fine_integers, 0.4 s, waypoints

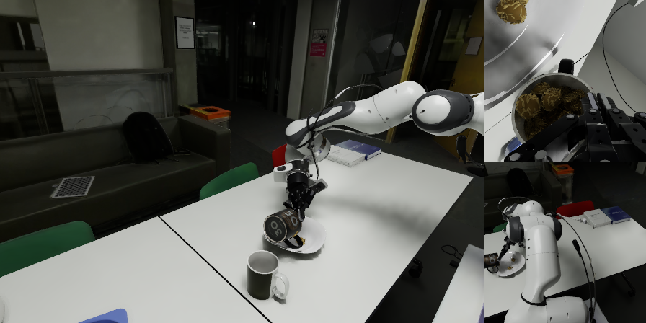R 550 173 131, -61 68 -41, -69 -20 69, 6. Camera 148 823 629, 67 -64 -39, -68 -73 3
55035,17346,13051,17364,-19752,-16963,582

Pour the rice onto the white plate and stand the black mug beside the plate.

55678,16433,13252,18113,-18563,-19800,31
